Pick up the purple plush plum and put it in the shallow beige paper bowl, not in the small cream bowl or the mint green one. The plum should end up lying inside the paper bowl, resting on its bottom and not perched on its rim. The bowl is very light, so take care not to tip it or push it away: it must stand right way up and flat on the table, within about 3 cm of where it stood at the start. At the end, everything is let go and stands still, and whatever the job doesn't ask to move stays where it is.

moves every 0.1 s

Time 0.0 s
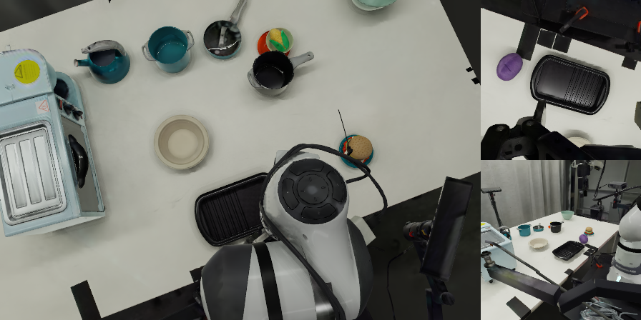C582 R515678241501599486421492440088e530609132

R504508503500502500500
R507516506501505500500
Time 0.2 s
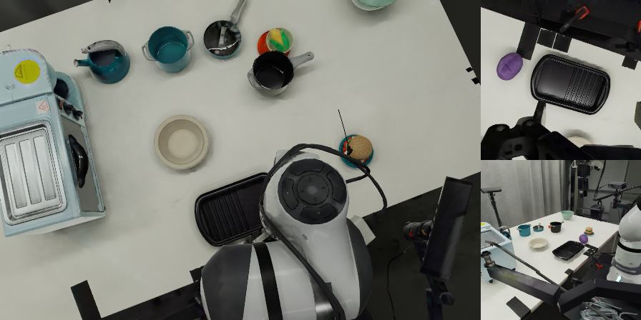C582 R515678241501599487421492440088e530609132

R516535513502510499500
R525550519502515499500
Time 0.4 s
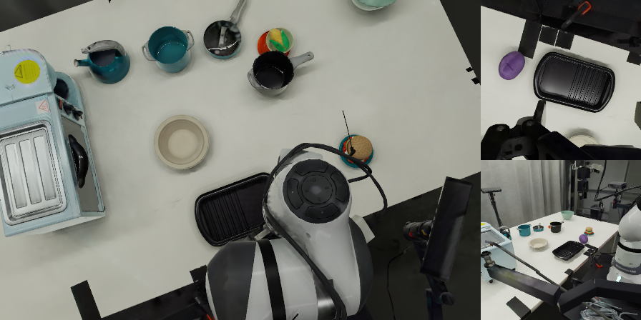C582 R516683243499599488418493443088e530609132

R534564525502519498500
R538571528502521498500
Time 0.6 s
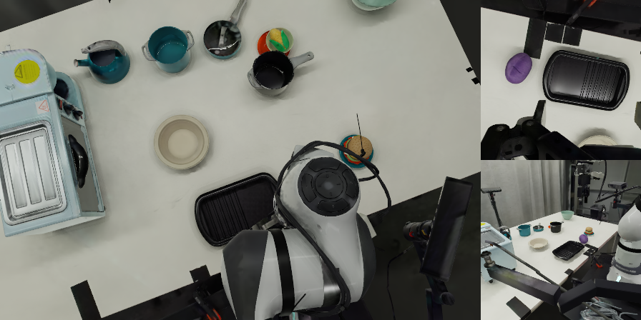C582 R521692247498600490413494451088e529608135

R541574530502522497500
R541574531502523497500
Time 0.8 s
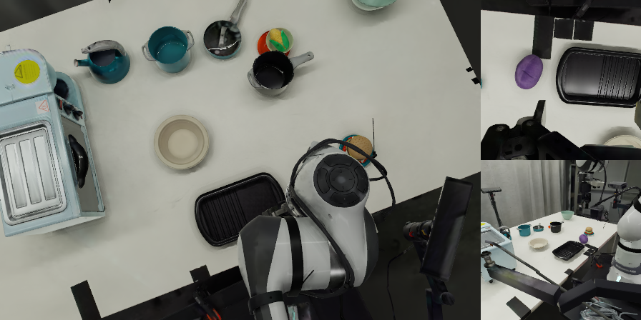C582 R527703252498600493408495461088e528607140

R541574532502523497500
R541574533502523497500
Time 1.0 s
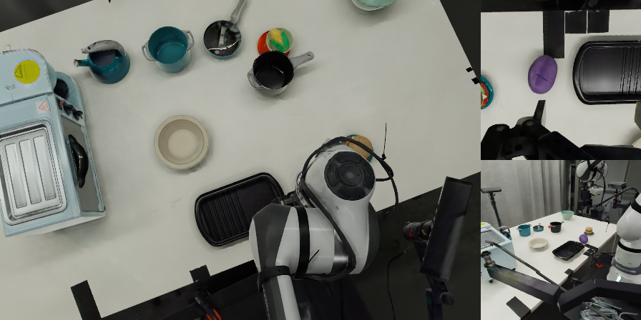C582 R533714256498600495404497471088e526606148

R538576531502523498500
R535578530502523498500
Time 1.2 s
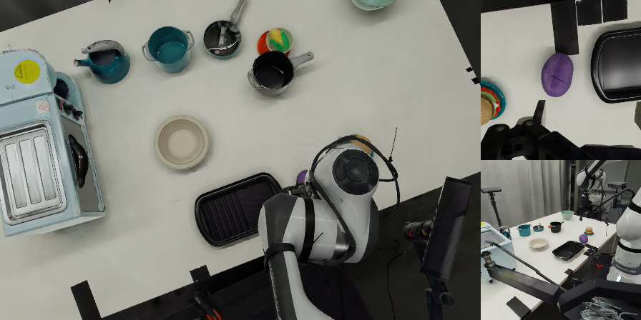C582 R538725261499600498402498482088e524605157

R528573524502521498500
R522567519501519498500
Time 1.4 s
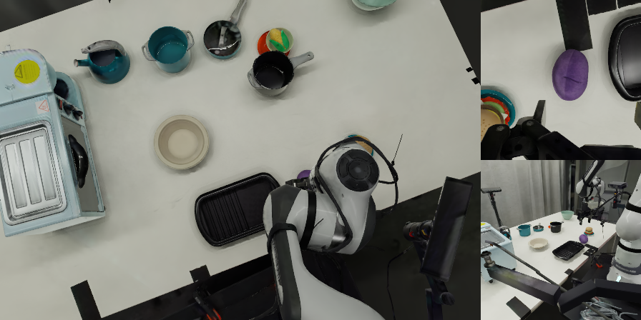C582 R542736264499600500400499492088e522606167

R514550512500515499500
R509536507500511499500
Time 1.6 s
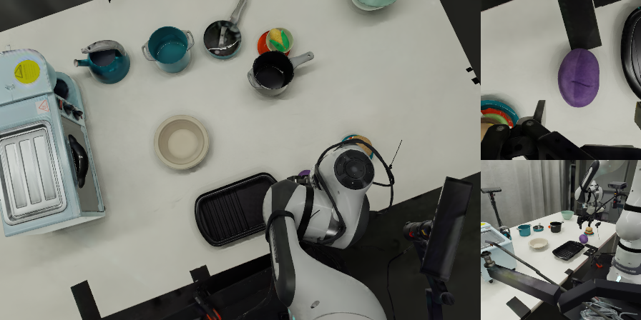C582 R544744266500600500400500499088e520608174

R506519505500507500500
R503507504500505500500
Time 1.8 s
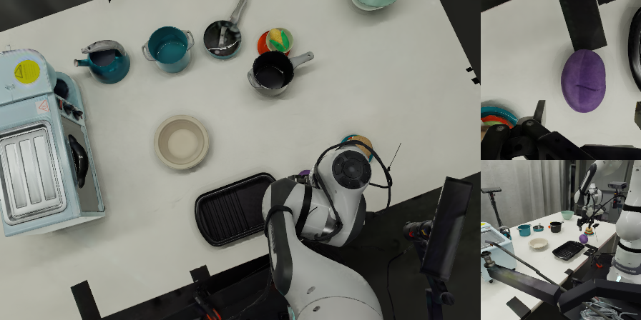C582 R545748266501600500400501501088e519609177

R501501503500503501500
R501498503
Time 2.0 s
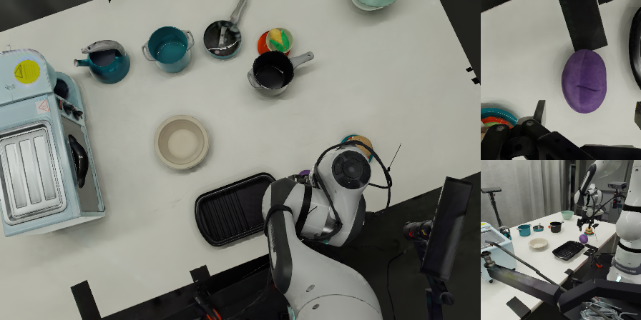C582 R545748266501600500400501502088e519609178

R501498503
R501498503
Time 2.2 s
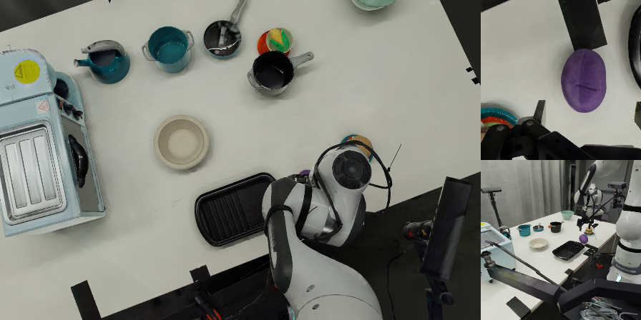C582 R545748266500600500400500503088e519609178

R501499503
R501500501
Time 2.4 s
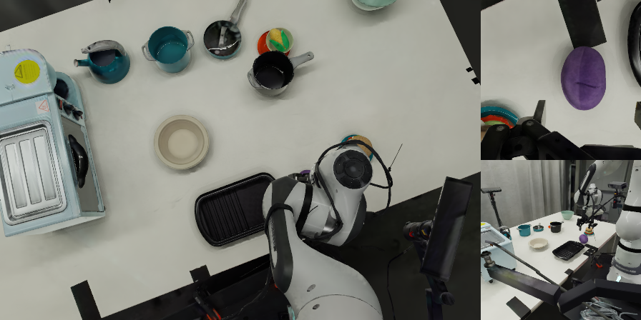C582 R545747267500600501400500503088e519609178

hold
hold
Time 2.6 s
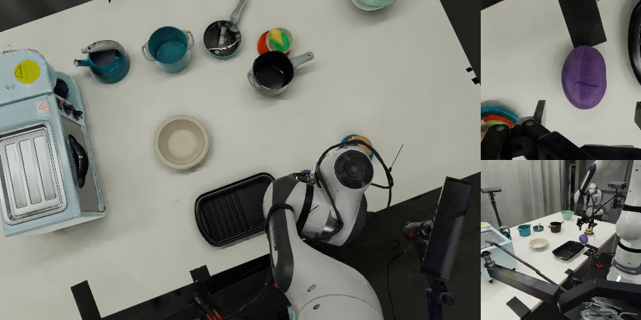C582 R545747267500600501400500504088e519609178

hold
hold
hold
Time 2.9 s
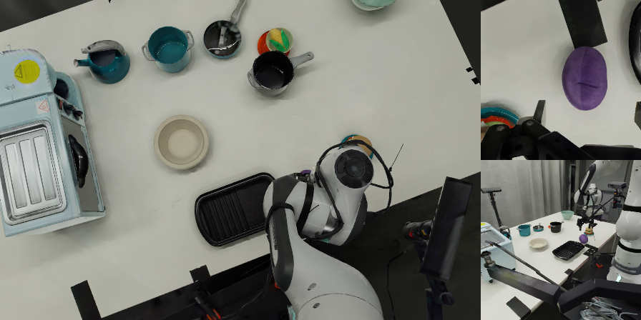C582 R545748267500600500400500504088e519609178

hold
hold
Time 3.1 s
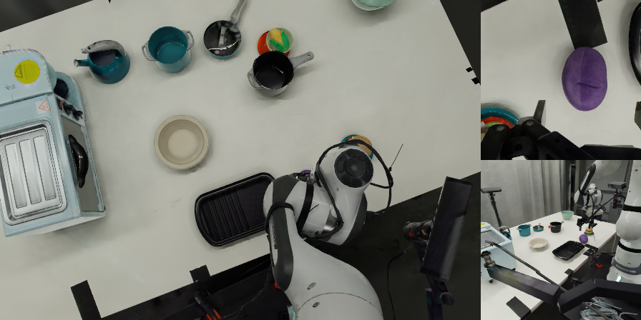C582 R545748267500600500400500504088e519609178

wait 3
R500504500
R500508500
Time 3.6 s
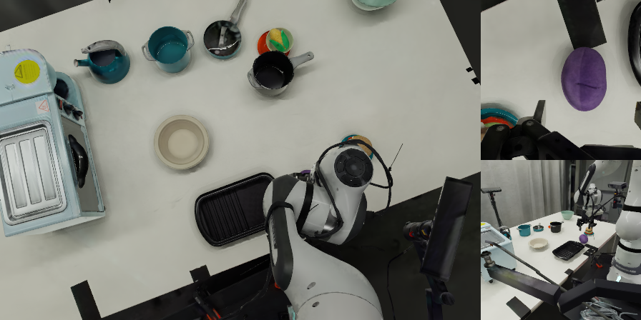C582 R545748267500600499400500504088e519609179

R500519500
R501528500501498499500
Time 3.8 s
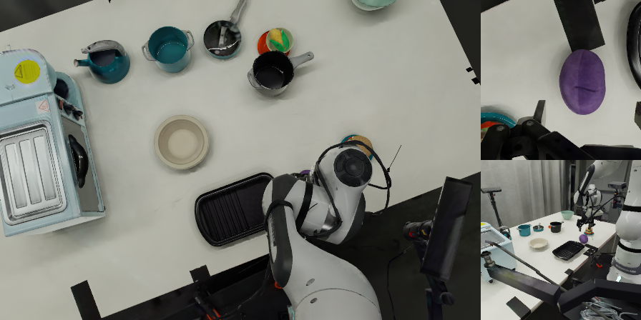C582 R544750266499600499400499505088e518610180

R502536502501497499500
R503542501501497499500
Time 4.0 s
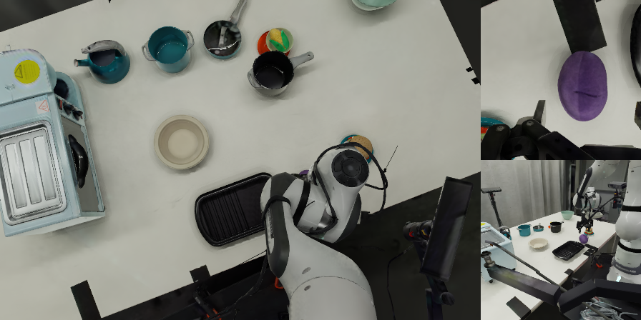C582 R544755266498600499400498504088e517611184

R504541501502498498500
R505537502502498498500
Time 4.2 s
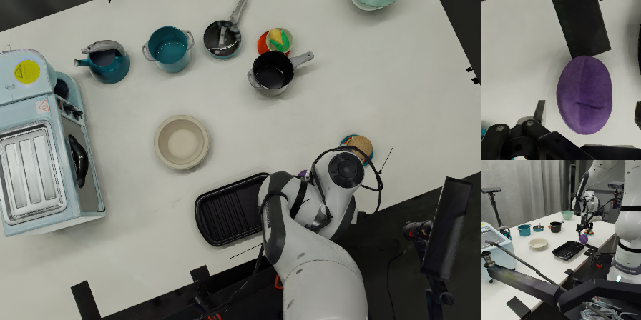C582 R544761266498600498400498504088e516613189

R505527502502498498500
R505517503502498498500
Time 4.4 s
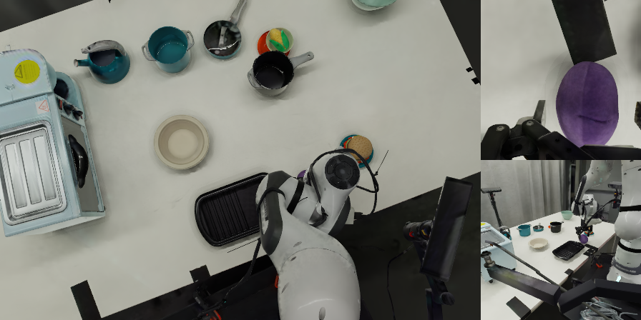C582 R543766265499600498400499504088e515615193

R506508505502498498500
R505502505503499499500
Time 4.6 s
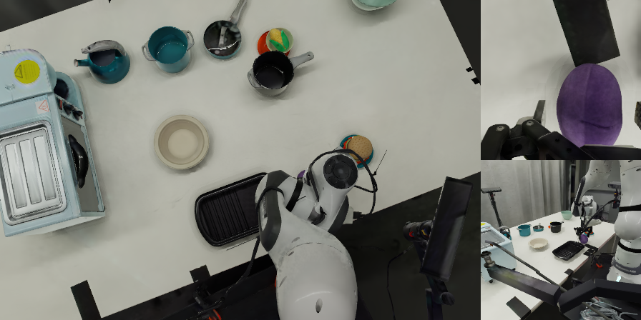C582 R544767265499600498400499503088e515616194

R505500505503499499500
R505500504503499499500
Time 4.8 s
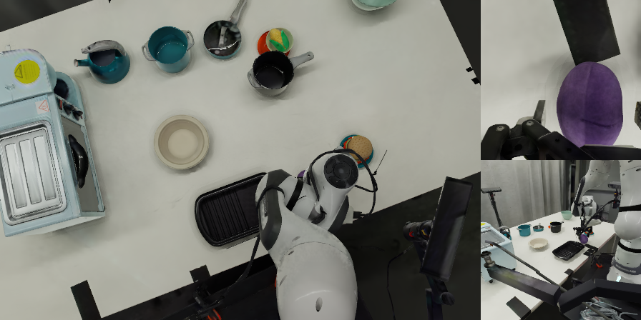C582 R544767266499600498400499504088e515616195

R505500503502499499460
R504500503502498499460
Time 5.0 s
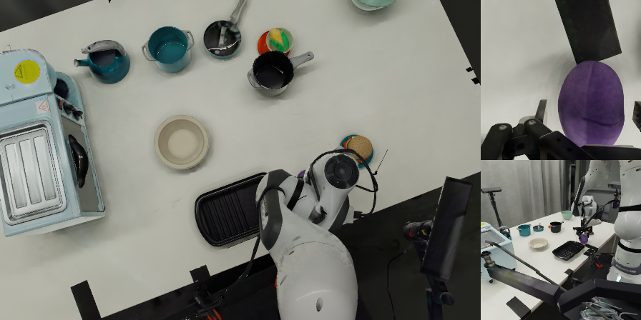C582 R544767266499600499400499503081e515616195

R503500502502499499460
R502500501501499499460
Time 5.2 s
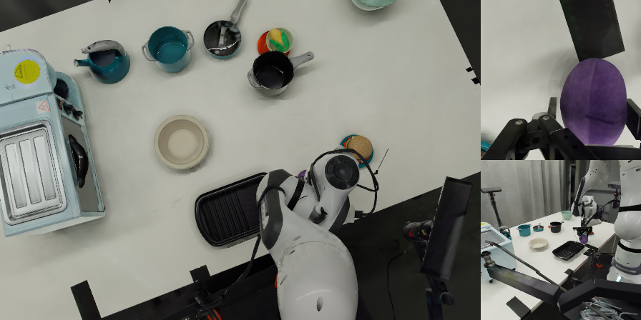C582 R545767267499600500400499503062e515616195

R501501500501500499460
R500501499500500500460
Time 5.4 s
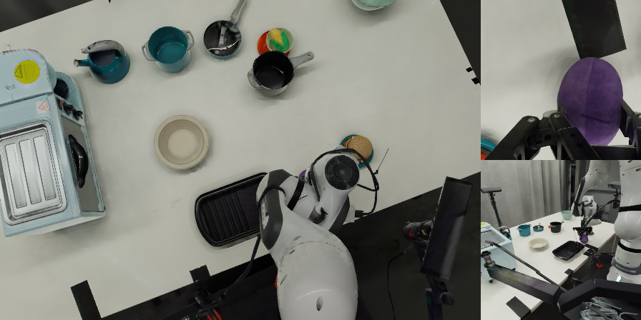C582 R545767267500600500400500502051e515616195

R500501498500500500460
R500501498500500500460
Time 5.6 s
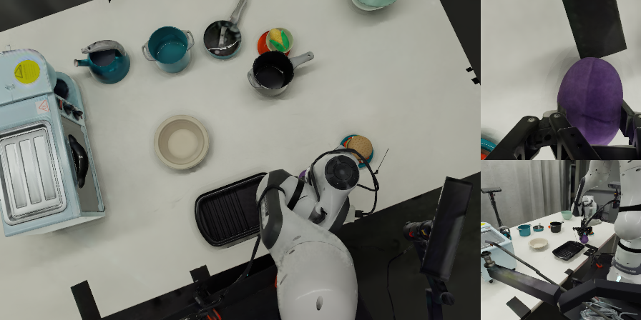C582 R545767267500600500400500502051e515616195

R500501498500500500460
R500500498
R500500498
R500500498
R499500498
R499500498
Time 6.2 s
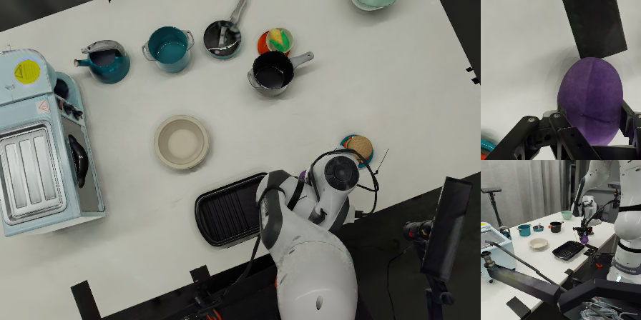C582 R545767267500600500400500502051e515616195

hold
R499490499
R499481499
R496458500
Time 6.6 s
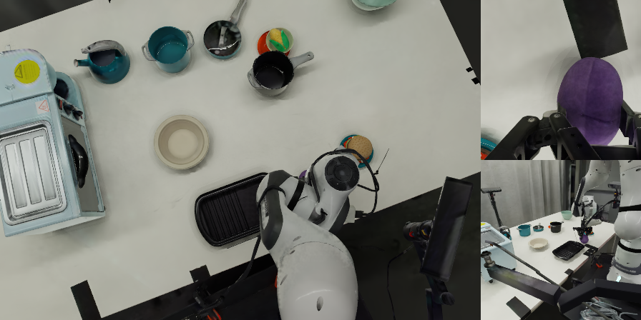C582 R545766267500600500400500502051e516616194

R493437500
R475423504
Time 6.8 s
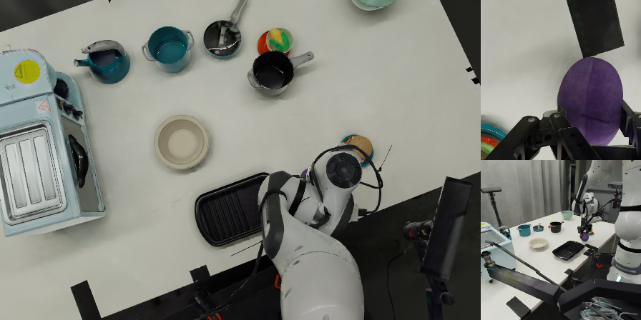C582 R545759268501600500400501501051e516613189

R459417508
R440430513
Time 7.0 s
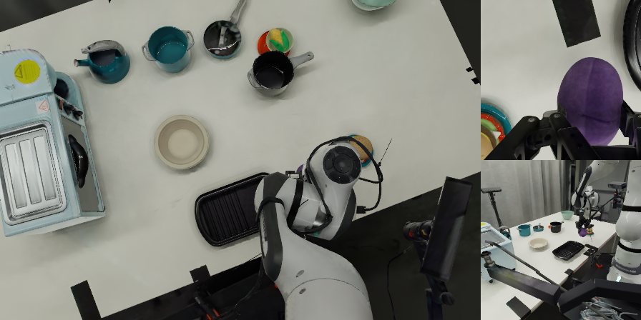C582 R539748270500600501400500501051e517610181

R429445517
R422464520
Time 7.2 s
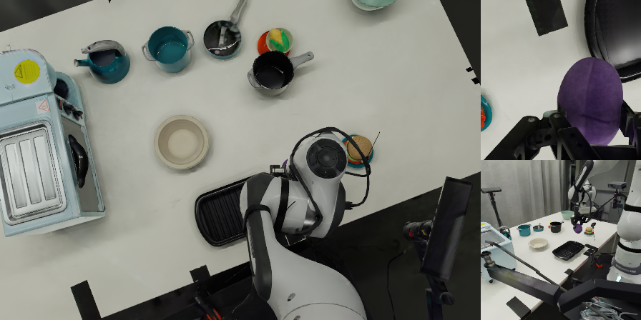C582 R527741273498600502400498501051e517608175

R420477523498502498490
R421487525497502497490
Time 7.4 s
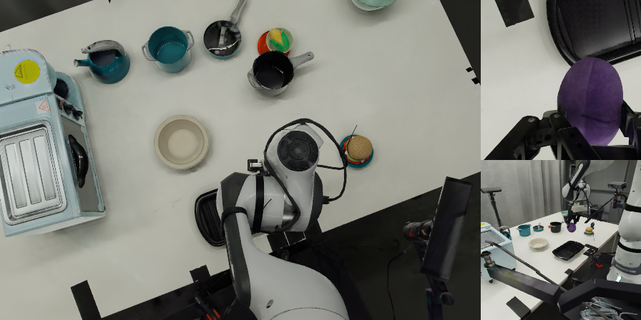C582 R514737276497600502400497500051e515608175

R423493527497502497490
R424499530497502497490
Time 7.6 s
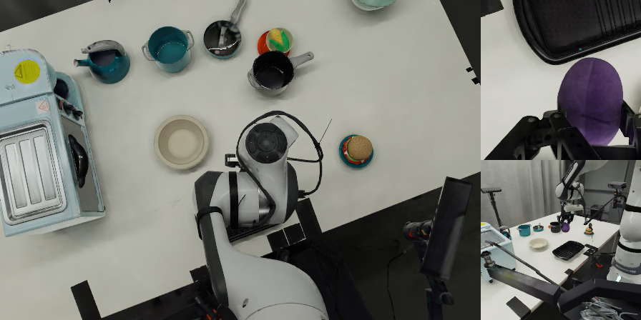C582 R502736279497600502400497500051e512608177

R423504533497503497490
R422509534497503497490
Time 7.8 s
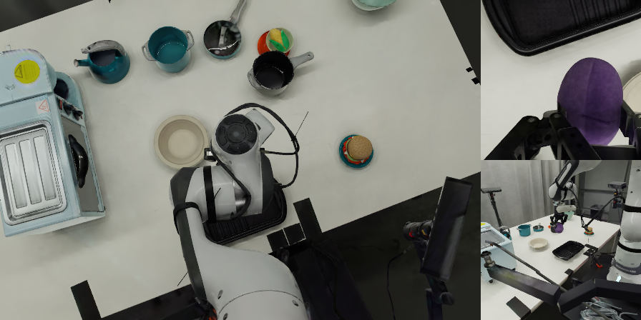C582 R490737282498600502400498500051e508610181

R420512535498503497490
R421519535498503498490
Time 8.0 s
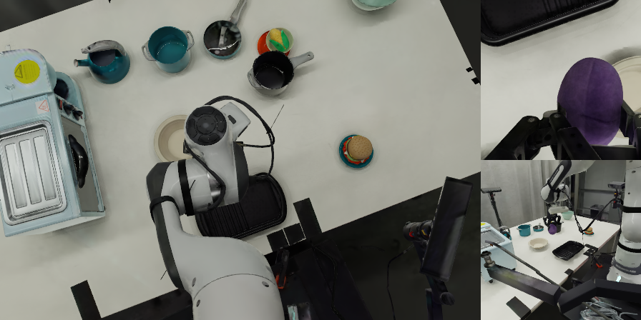C582 R477739286498600502400498500051e503613186

R421524535498503498490
R435531531497503498490
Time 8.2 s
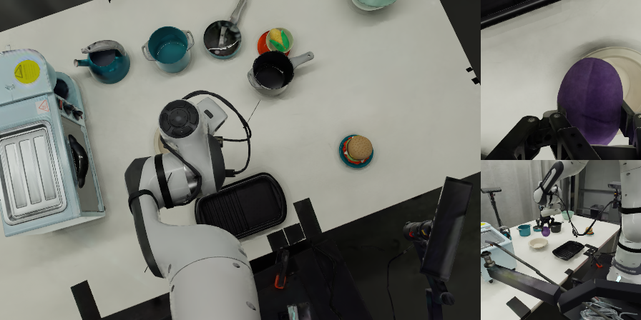C582 R466742290498600502400498500051e497616191

R448536527497503497490
R468532521498503497490
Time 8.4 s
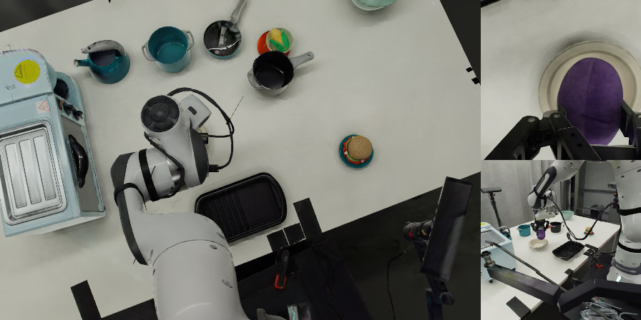C582 R458748293498600501400498500051e493621196

R483526516499503497490
R491513513500503498490
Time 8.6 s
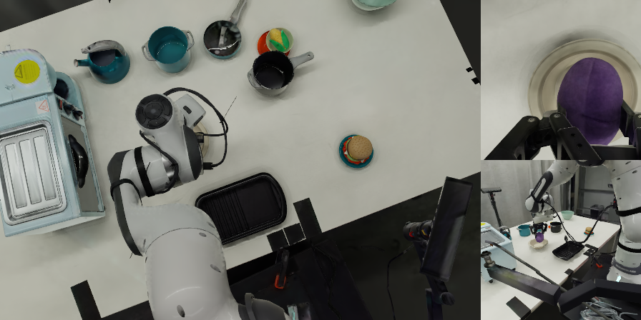C582 R457753294499600500400499500051e490624199

R494503511500503499490
R494496510500503499490
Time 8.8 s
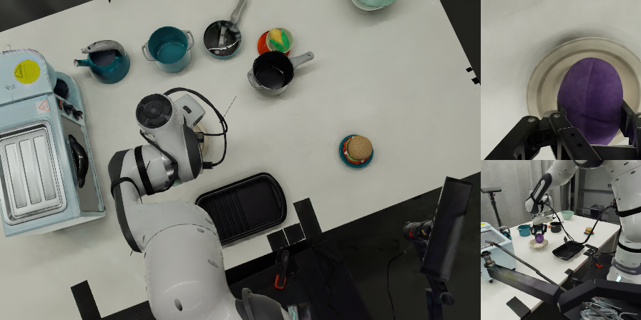C582 R456755294499600500400499500051e490625200

R495494509
R496495508
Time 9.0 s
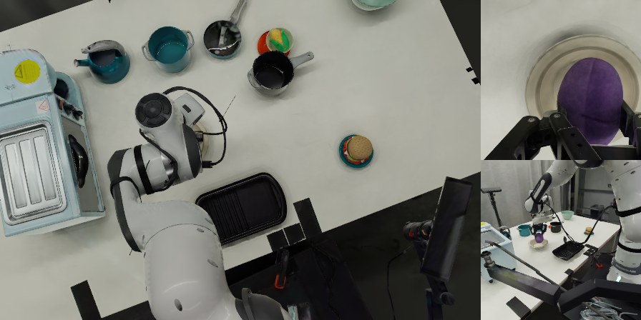C582 R456754295499600500400499500051e490625200

R496496506
R497497505
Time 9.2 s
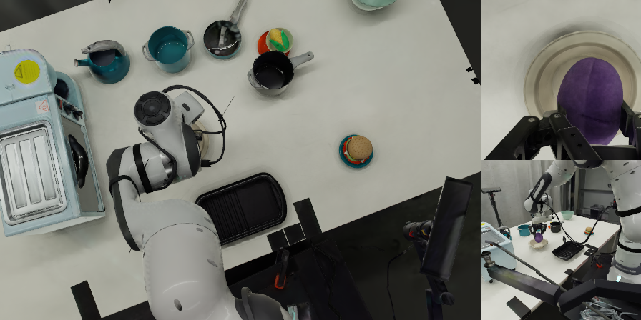C582 R455753296499600500400499501051e489625200

R499499503
hold
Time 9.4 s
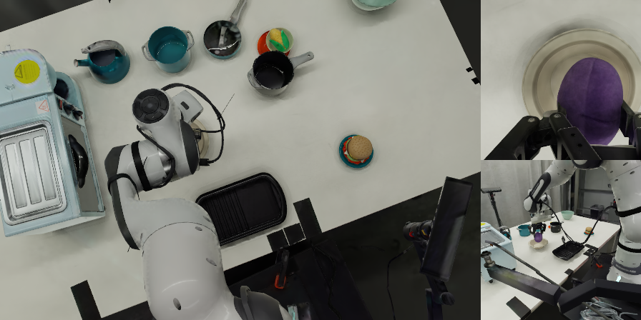C582 R455753296499600500400499502051e489625201

hold
hold
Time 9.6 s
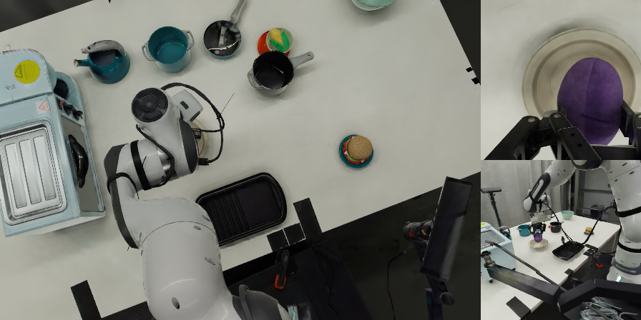C582 R455753296500600499400500503051e489626201

hold
hold
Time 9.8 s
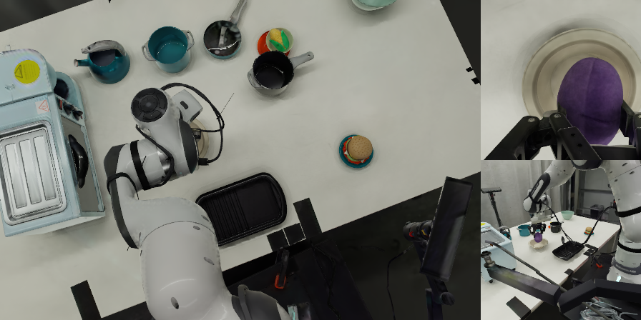C582 R455753296500600499400500503051e489626201

hold
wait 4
R500499502
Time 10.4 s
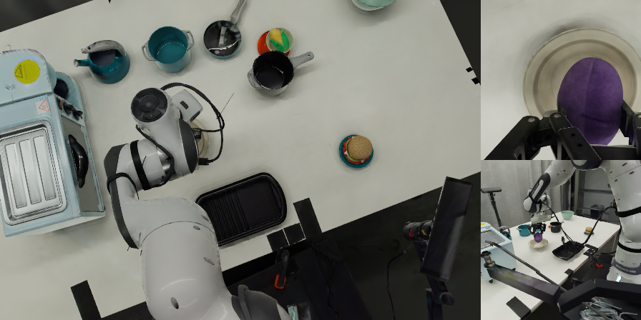C582 R455753297500600499400500502051e488626201

R499499506
R499506507
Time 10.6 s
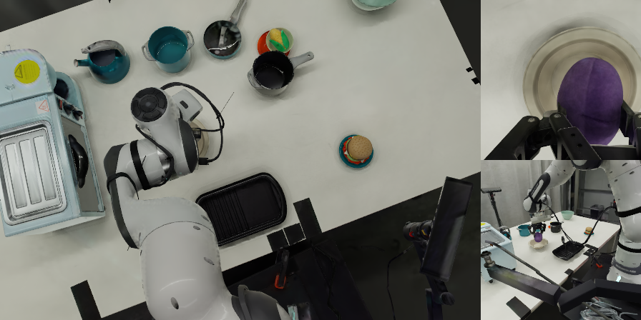C582 R455753297500600500400500502051e488626201

R499514508
R499525507
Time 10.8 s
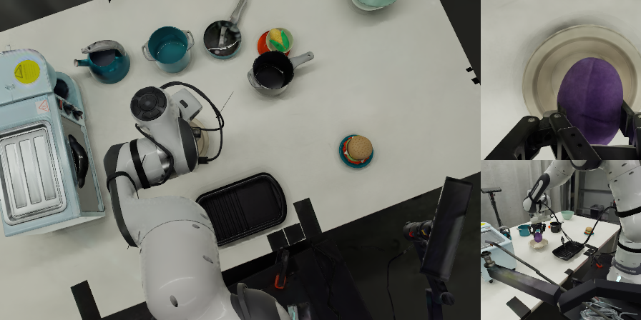C582 R455754297501600499400501502051e488627202

R499532506
R498532507
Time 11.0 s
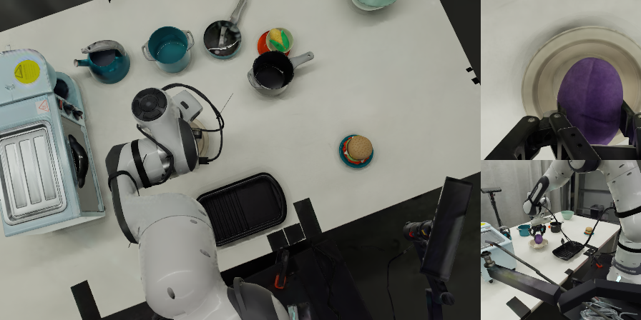C582 R456759297502600498400502502051e487629203

R497530507
R496522507502500503490
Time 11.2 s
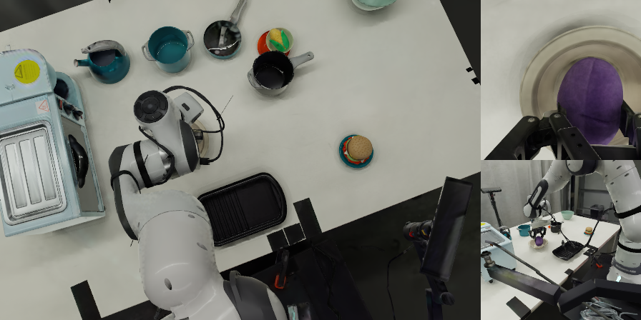C582 R456763297503600498400503502051e486631205

R495515507502500503490
R494508506502500504490
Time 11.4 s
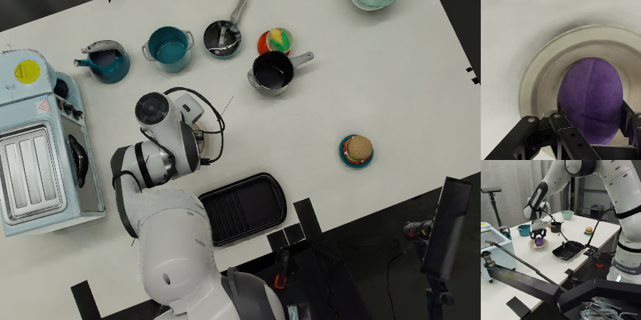C582 R456765297503600499400503502051e485632206

R494504505501500504490
R494503505501500504490
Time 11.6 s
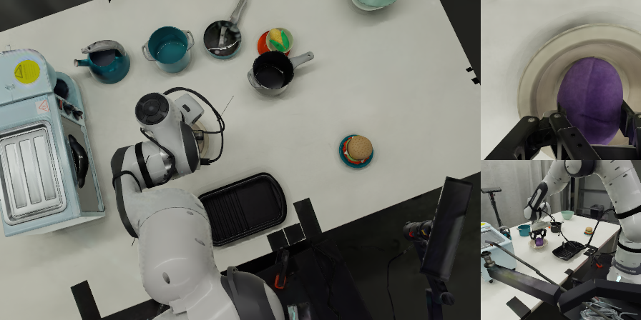C582 R456765298503600499400503502051e485632206

R494503505501500504490
R494503504501500504528
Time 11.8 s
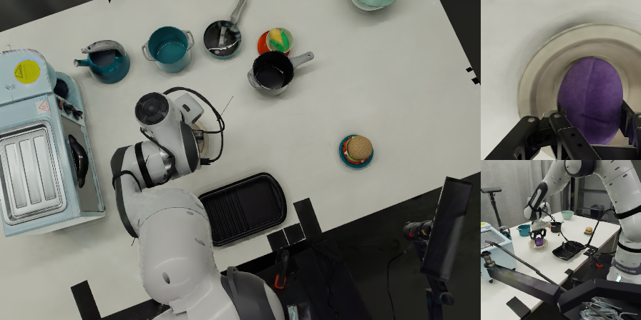C582 R456765298503600499400503502051e485632206

R495504504501500504528
R496497503501500503528
